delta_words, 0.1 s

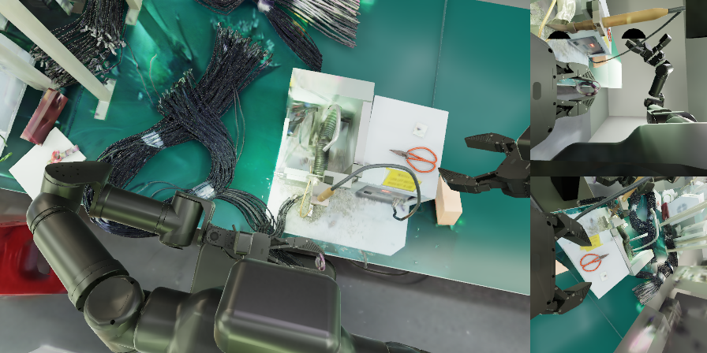R 415 737 193, -43 80 42, 70 0 72, 90. L 123 828 -38, 98 9 -19, -19 5 -98, 39. Camera 992, 0 98 20, 100 0 0

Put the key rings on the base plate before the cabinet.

R right 0 close 1 L right 11 up 8 near 22 tipnear 2 cw 2 tipright 2 close 19
